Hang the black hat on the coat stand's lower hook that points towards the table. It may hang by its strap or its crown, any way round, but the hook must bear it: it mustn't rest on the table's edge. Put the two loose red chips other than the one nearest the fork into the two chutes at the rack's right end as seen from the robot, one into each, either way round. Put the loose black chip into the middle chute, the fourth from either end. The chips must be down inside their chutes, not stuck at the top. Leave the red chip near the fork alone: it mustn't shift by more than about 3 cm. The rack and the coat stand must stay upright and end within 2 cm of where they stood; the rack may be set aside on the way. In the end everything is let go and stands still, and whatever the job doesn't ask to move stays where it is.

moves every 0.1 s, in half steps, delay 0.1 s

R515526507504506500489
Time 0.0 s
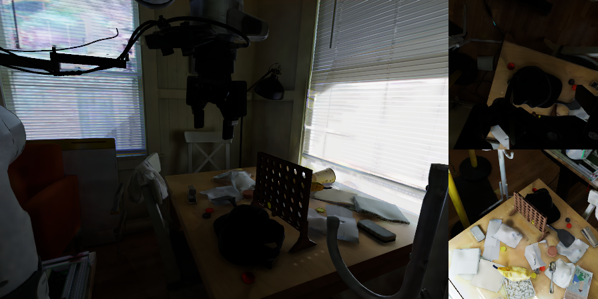C513 R493519359497599513434488574088e390440296

R529552512506512499489
R540576517510518501491
R533568513510516503500
R535572513510518503490
R539572515512520501490
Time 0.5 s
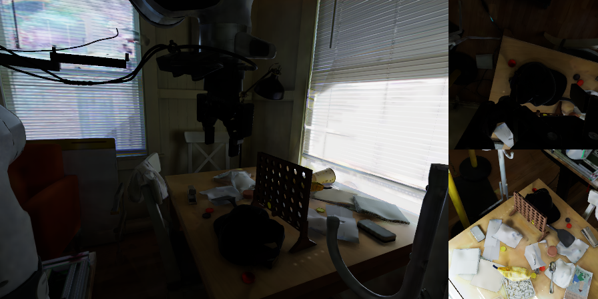C513 R498526361498599516437486577077e393438297

R544580516512522501491
R533566513510518501500
R535568513510520501489
R539572515512520501489
R544580516512522501490
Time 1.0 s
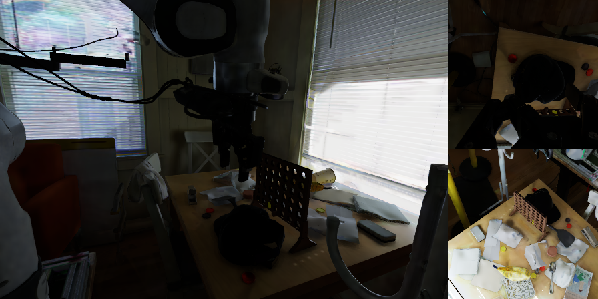C513 R505540364500597522446481582063e404435303

R533566513510518501500
R535568515510516501490
R538570519512516501489
R544580520512516499491
R535568513510512499500
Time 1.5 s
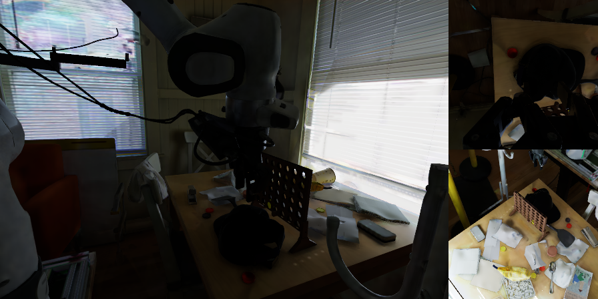C513 R512551366502596528456476586045e414433308

R537572513508512499489
R541572515510514499489
R550578518510516499491
R543564512508512499500
R545570512506510499494
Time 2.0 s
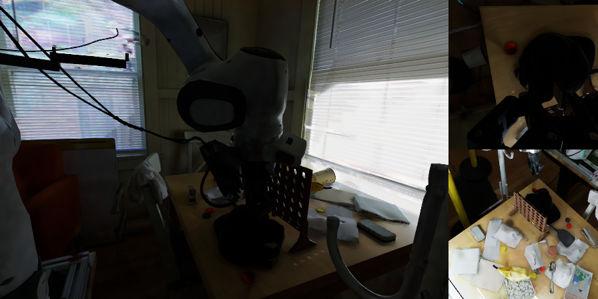C513 R518566370505594534466469589034e429433317

R547572514506510497494
R547572514506510497495
R541560511504506498500
R535554509
R529546510
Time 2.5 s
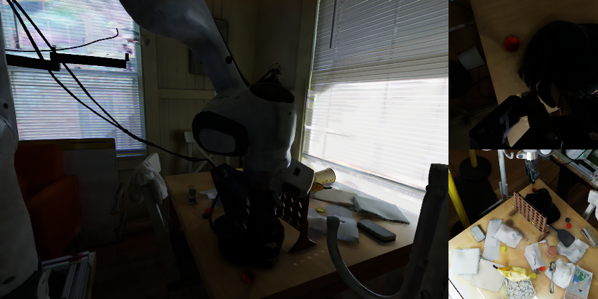C513 R524578372507592538472466590028e441437327

R525540510
R521534510
R519528508
R517524507
R514522505
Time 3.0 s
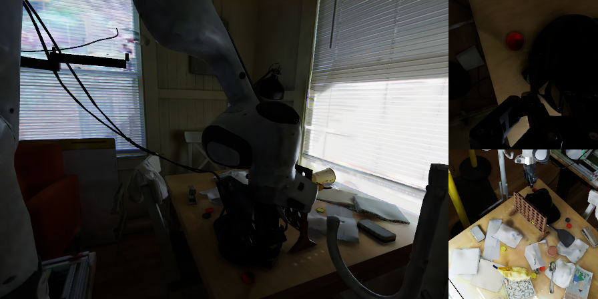C513 R526585373507592538472465590028e448440333

R514520503
R514520503
R514514501
R512510501
R510504499
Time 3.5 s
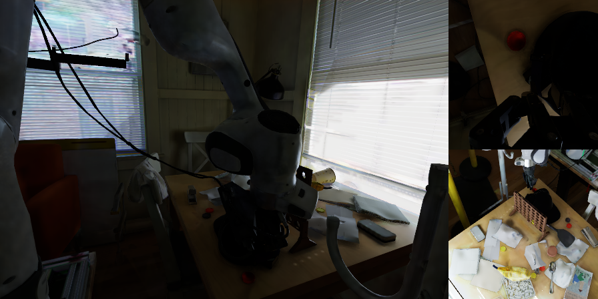C513 R527589374507592537472466590028e450442335

R508500499
R508498497
R508498497
R506500497
R504500498
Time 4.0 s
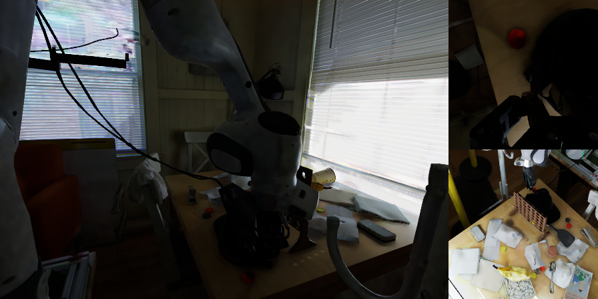C513 R528589374508592538472466590028e451442336

hold
hold
hold
hold
R501518506500502500500
R501532508
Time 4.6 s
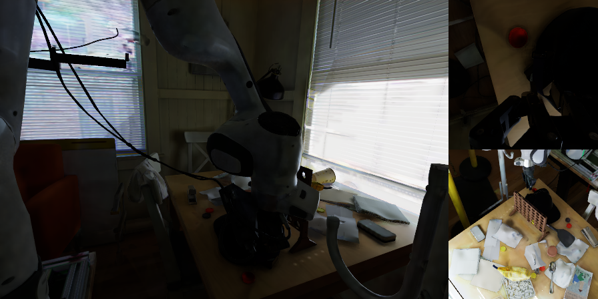C513 R528589374508592538472466590028e451442335

R501540510500504500500
R505542510
R507536507
R509530507
R508518505
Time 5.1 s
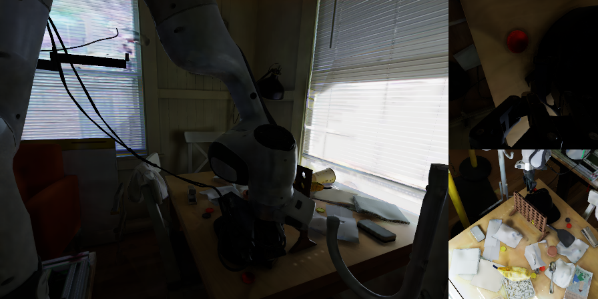C513 R528595376509592538473465590028e455445339

R506514505
R506512505
R505514508
R505516508
R504514504
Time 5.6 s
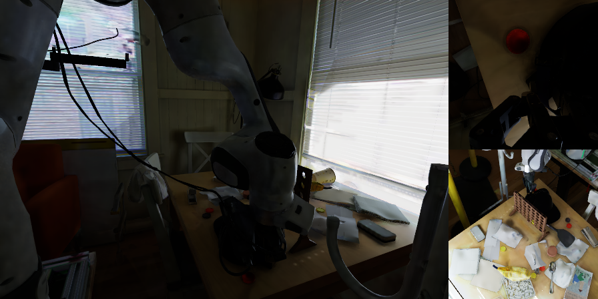C513 R529599377509592538474465590028e458448341

R504508502
R502504500
hold
hold
hold
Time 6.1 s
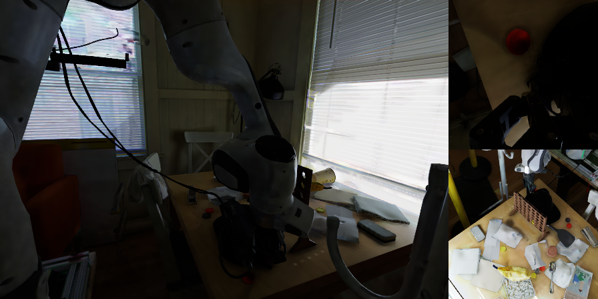C513 R529600378509592538474466590028e459449342

R502500502500500500496
R502504502
R500504502500500500472
R500504502500500500476
R500504502498500500478
R500504500498500500484
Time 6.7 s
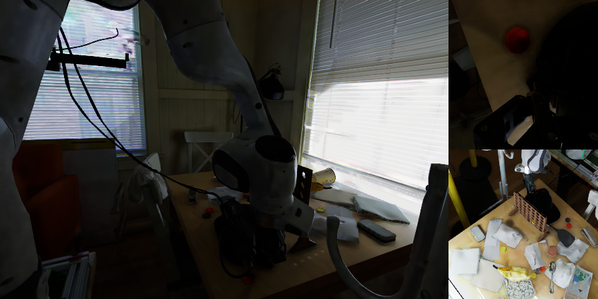C513 R529600378509592538473465590016e459449342

R500504500500500500484
R500504500500500500484
R500486500
R500468498
R497428494
R495390488
R490356481498502500490
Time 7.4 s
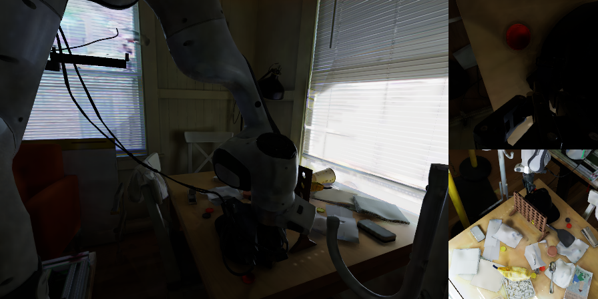C513 R531598378510592537472467590016e457447340

R476338476498504500490
R463336465492508495490
R454346458485510491490
R449388466489510493490
R451410464483512487490
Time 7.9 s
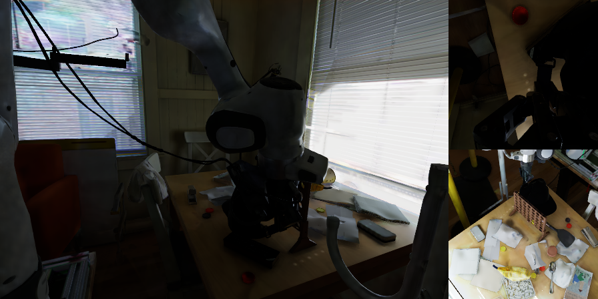C513 R535575373515594530472475593016e444438329

R456424458476516482490
R464428451468518477490
R468426449466520473490
R471424446465522469490
R473424442463522467490
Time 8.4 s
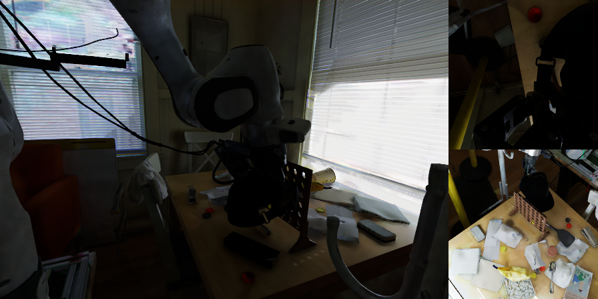C513 R532560367529595511476496597016e429433318

R472426436461522469490
R476426434461522469490
R480426431459524467490
R484426431459524467490
R486424431459524465490
